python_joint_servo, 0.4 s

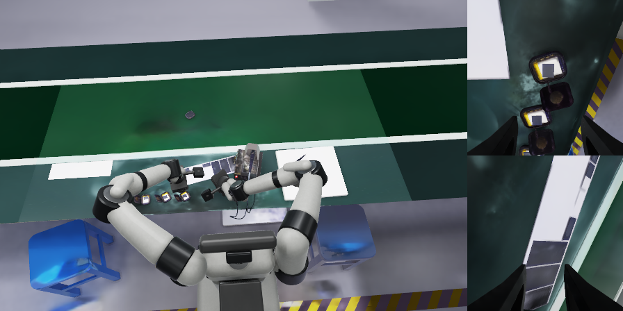R joints -73 21 -103 -107 6 42 0, 396 70 86, 54 39 -75, 60 44 67, 29. L joints -98 48 -112 -102 44 36 -36, 357 222 121, 0 0 -100, -98 -21 0, 48. Camera -155 15 1268, 49 -2 -87, -6 -100 -1
right.servo_j([-1.281, 0.372, -1.806, -1.871, 0.108, 0.738, 0.001])
right.gripper.move(0.029)
left.servo_j([-1.710, 0.837, -1.949, -1.773, 0.763, 0.628, -0.625])
left.gripper.move(0.048)

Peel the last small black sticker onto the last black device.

finish()
